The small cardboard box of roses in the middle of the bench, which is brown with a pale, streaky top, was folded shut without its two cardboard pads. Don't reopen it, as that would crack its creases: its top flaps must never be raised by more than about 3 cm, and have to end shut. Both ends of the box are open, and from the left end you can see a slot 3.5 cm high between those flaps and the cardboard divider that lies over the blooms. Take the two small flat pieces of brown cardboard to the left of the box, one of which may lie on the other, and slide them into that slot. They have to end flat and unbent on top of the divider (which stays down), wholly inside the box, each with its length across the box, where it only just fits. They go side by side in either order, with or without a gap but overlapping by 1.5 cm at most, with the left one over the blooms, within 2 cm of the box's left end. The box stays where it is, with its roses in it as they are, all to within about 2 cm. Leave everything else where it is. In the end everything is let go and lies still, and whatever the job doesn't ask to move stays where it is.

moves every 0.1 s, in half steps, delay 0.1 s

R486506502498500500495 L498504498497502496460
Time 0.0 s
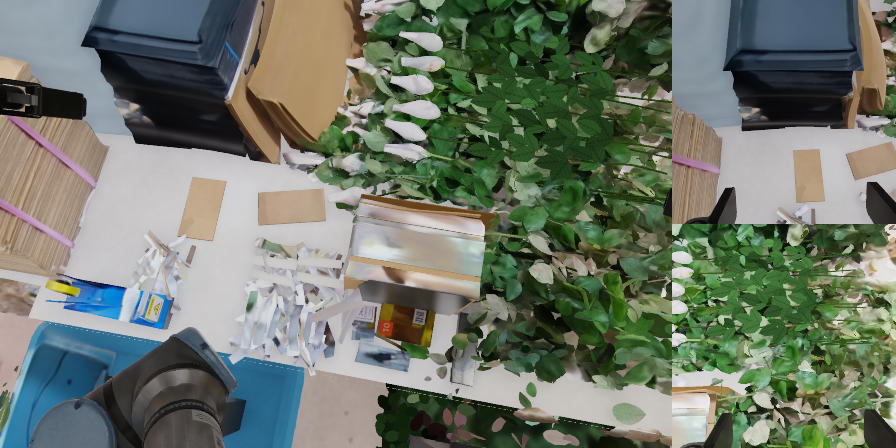C571 R596620299508587549598501481088 L415623333510588547599497484088

R470510504496500501495 L496508499495502493460
R434524507490500501495 L491518495487506482460
R403538512486498502490 L485526494480508474490
R361552516482498503500 L481538491472512461460
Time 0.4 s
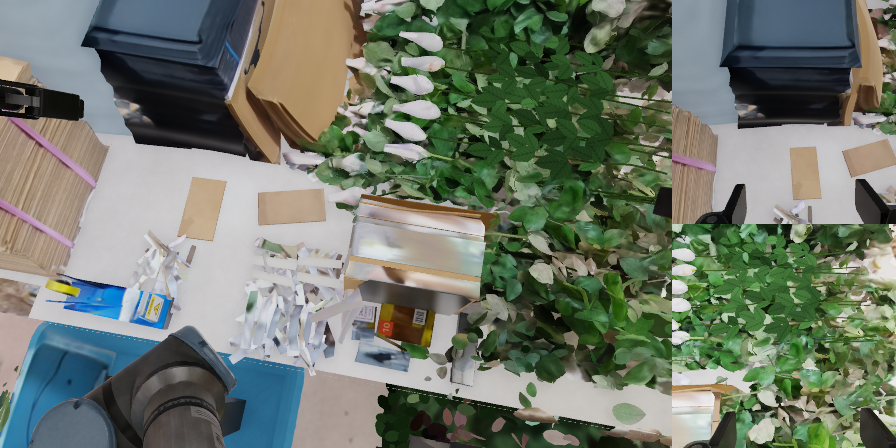C571 R594621299508588548598501481084 L415624333512588545598495484076

R331564520478498503500 L476546487467514454460
R307574523474498504500 L472550486462516449471
R295578525472498502504 L469552484460518445473
R289580524472498502505 L469554484460518443481
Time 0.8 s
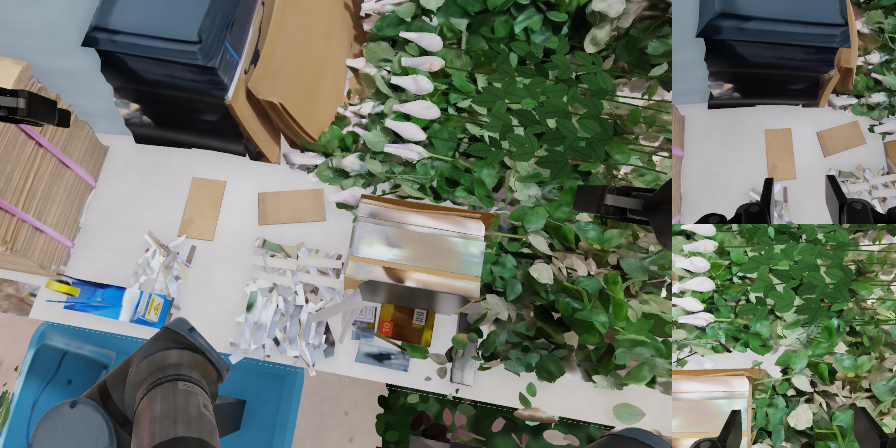C571 R577627302506591541598502482077 L413629331528590533595477480039

R285580524472498502505 L469554484459518441495
R283580524472498502505 L469554484459518441500
R281580523470498504500 L468554484459518441500
R281580523470498504500 L468552484459518441500
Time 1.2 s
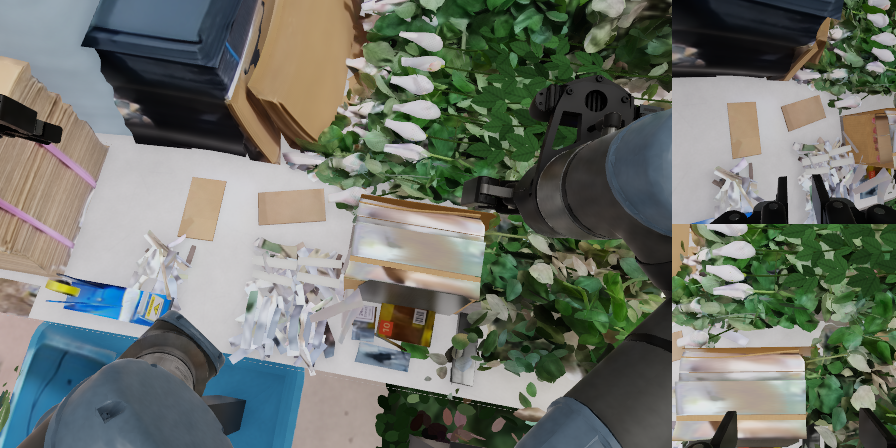C571 R548638305504596528599501483082 L409637329554583512584449480020

R281580525470498504500 L468552484457518441500
R281580525470498504500 L470546486462516449500
R281582525470498504500 L472542488467514454500
R289580524472498504500 L479532491475512465500
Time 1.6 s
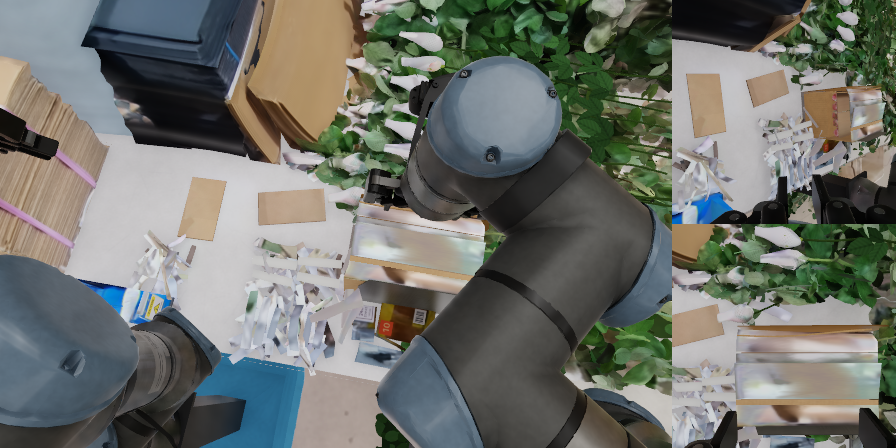C571 R522648308502599516599500484082 L405644327572569495567428485020

R295578523472498504500 L485522492482508474500
R325566519476498503500 L489514495488506484500
R351556517480498503500 L494508497493502491500
R394540511486498502500 L496504499
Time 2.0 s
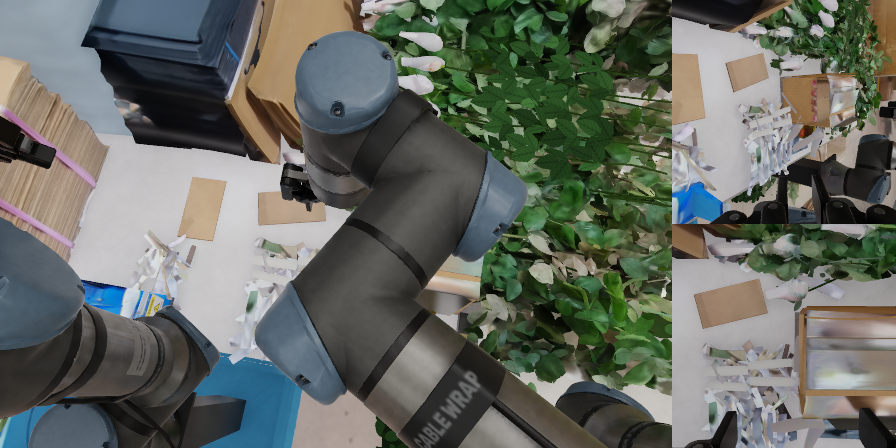C571 R498657311501600505599500485082 L403647326580559486558419489020

R428526508492498501500
R458516504
R476508503
R488504502
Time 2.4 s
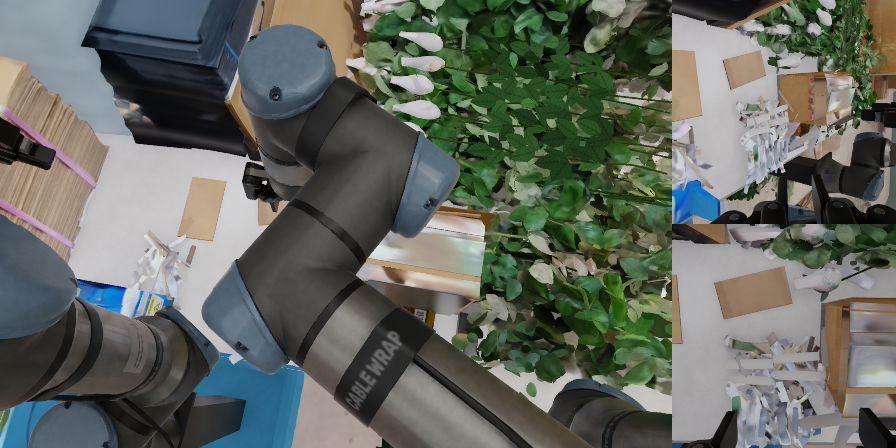C571 R488660312500600500599500485082 L403647326581557485556418490020

R494502501
R496500501
hold
hold
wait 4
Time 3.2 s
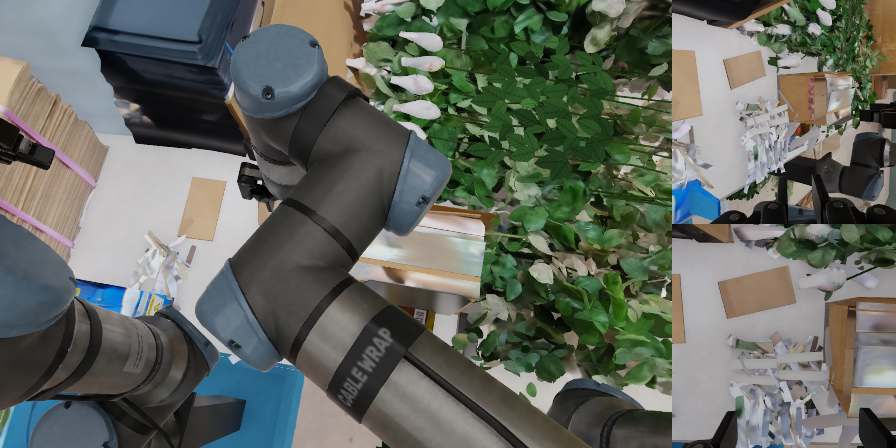C571 R487661313500600500599500485082 L403647326581557485556418490020

R497512506500510500500
R492522513500520500500
R480548529500544500500
R470572545500564500500
R456602563500590500500
R446624578500610500500
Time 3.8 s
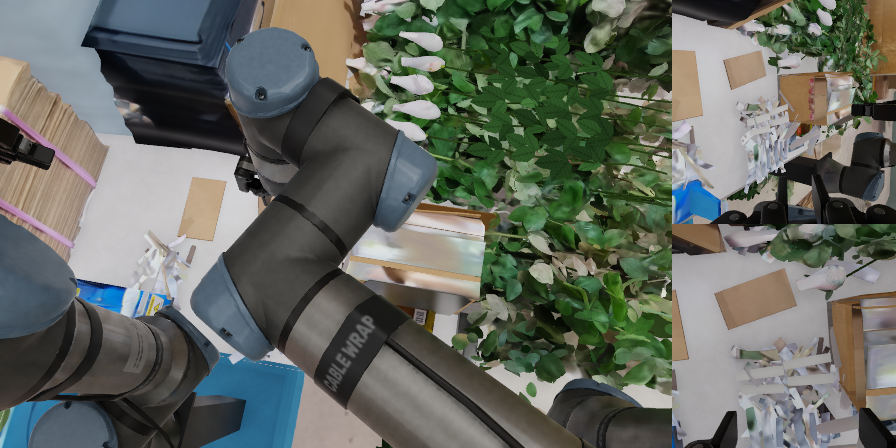C571 R484665316500600500596500471082 L403647326581557485556418490020

R442640587500626500500
R436648594500634500500
R437652596500636500500
R437656596500636500500
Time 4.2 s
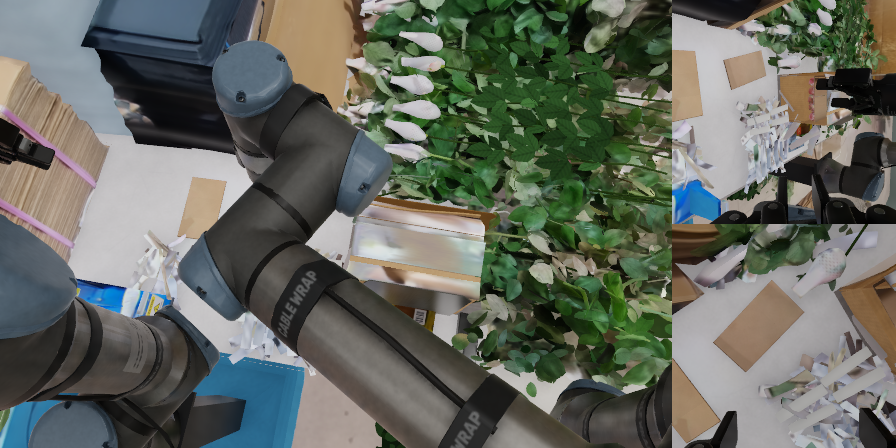C571 R478679324500600500575500434082 L403647326581557485556418490020

R443660585500620500500
R450664574500606500500
R465664555500578500500
R477664540500554500500
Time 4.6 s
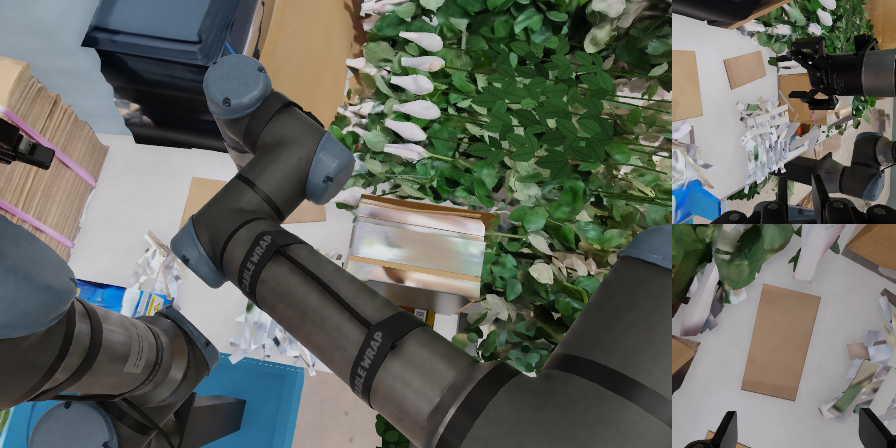C571 R470700336500600500526500403082 L403647326581557485556418490020

R487648524500534500500
R496636513500518500500
R501604506500510500500
R502578502
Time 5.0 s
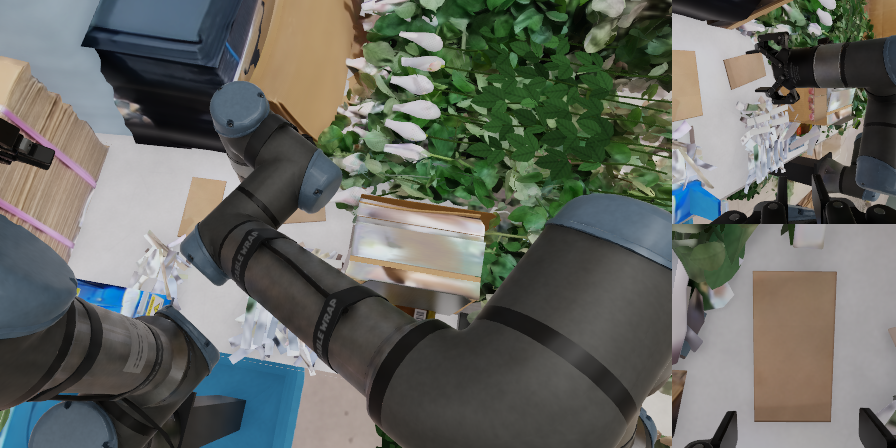C571 R467716339500600500509500400082 L403647326581557485556418490020

R504550499
R504530499
R504516499
R504510499
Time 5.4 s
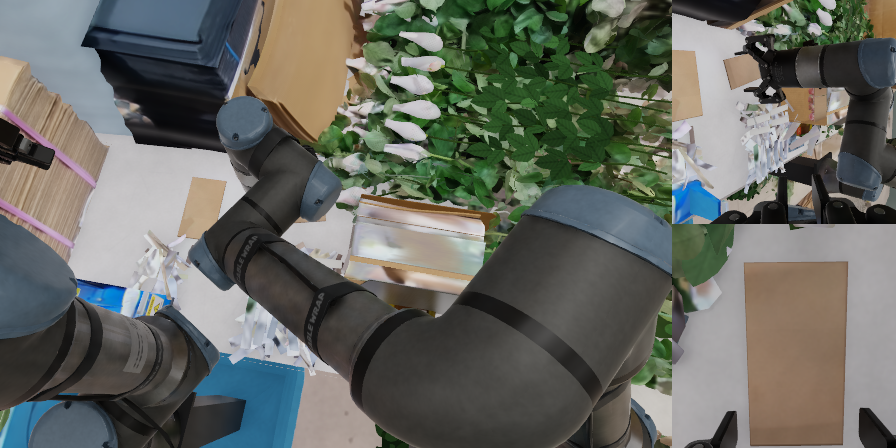C571 R467725340500600500507500400082 L403647326581557485556418490020

R502506500
R502504500
hold
hold
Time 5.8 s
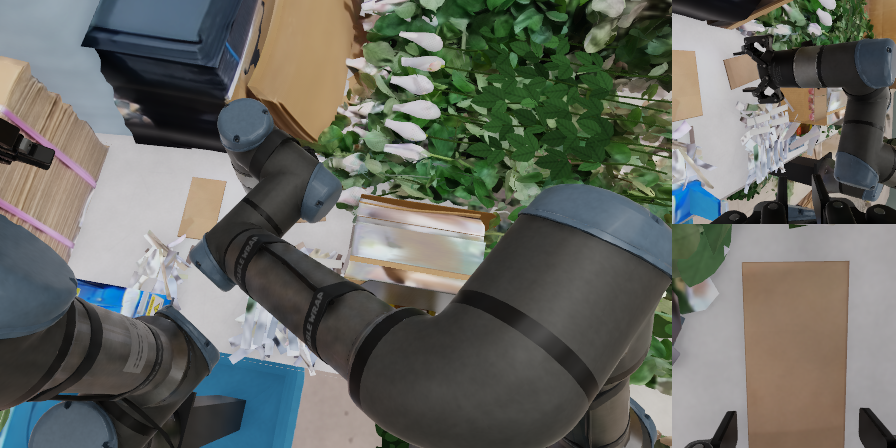C571 R467726339500600500507500400082 L403647326581557485556418490020

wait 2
R502504502
R504512501
R506516501
R506520501
R504518501
R502516500
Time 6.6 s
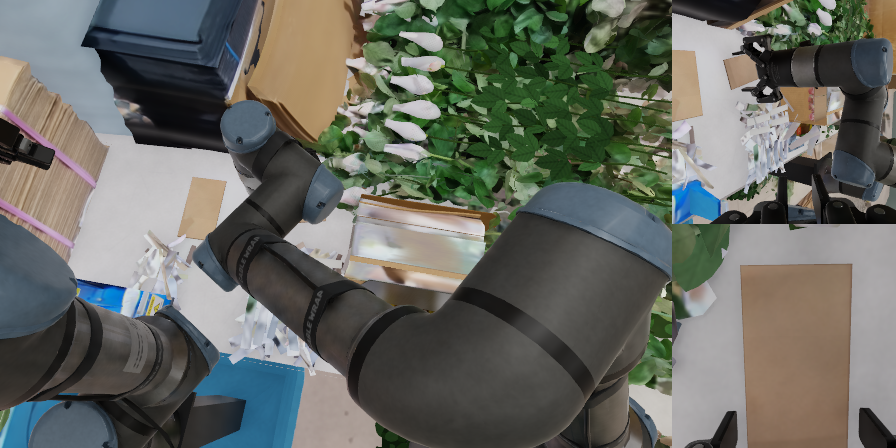C571 R468728340500600500506500400082 L403647326581557485556418490020

R502510500
R500506500
hold
hold
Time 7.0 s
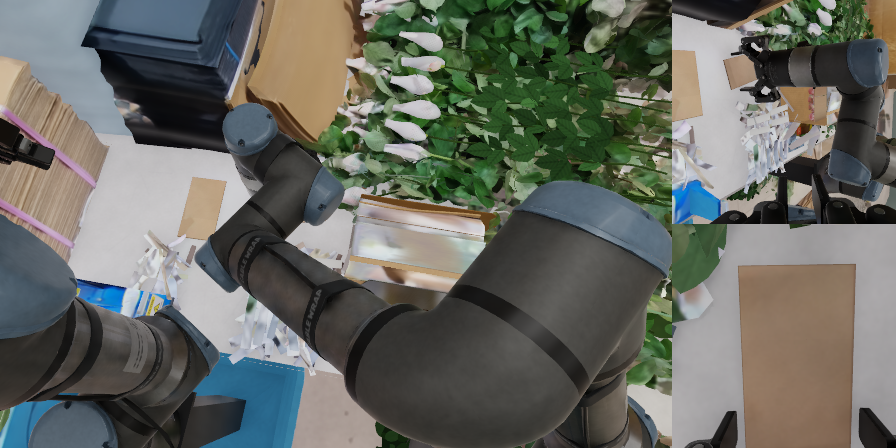C571 R468729340500600500506500400082 L403647326581557485556418490020

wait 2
R500500500500500500496
hold
R500500500500500500492
R500500500500500500492
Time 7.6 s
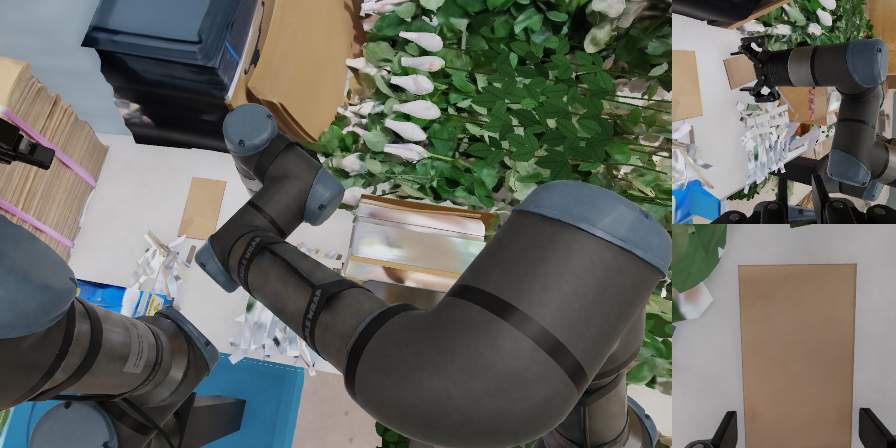C571 R468729340500600500507500400082 L403647326581557485556418490020

R500500500500500500483
R500500500500500500484
R502496498500500500486
R503490495500500500488
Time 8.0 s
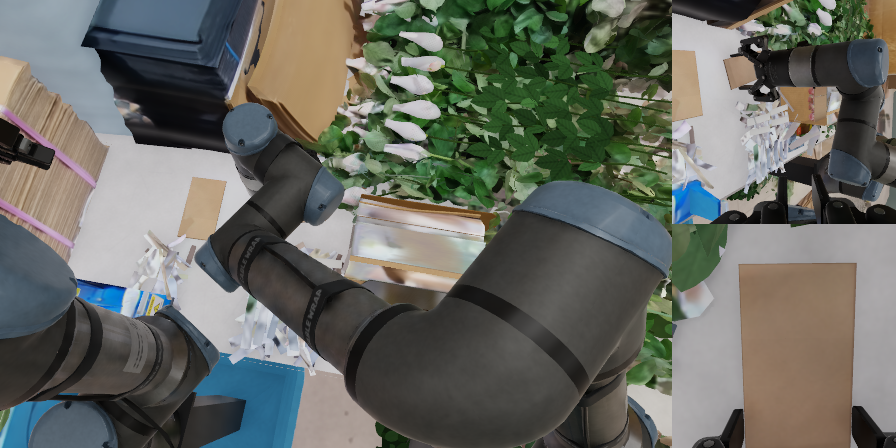C571 R468729340500600500507500400074 L403647326581557485556418490020

R503492495500500500489
R502492498500500500489
R500492498500500500489
R500494500
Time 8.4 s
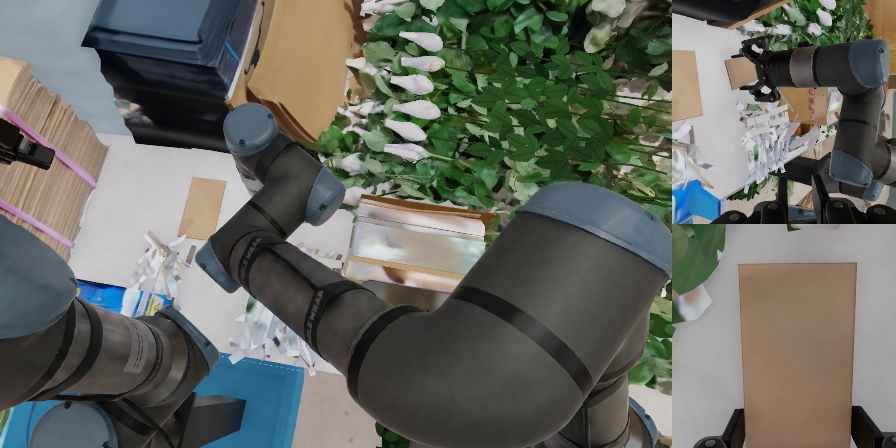C571 R469729339500600500507500400073 L403647326581557485556418490020

R500494500
R500494500
R498494500
R498496500
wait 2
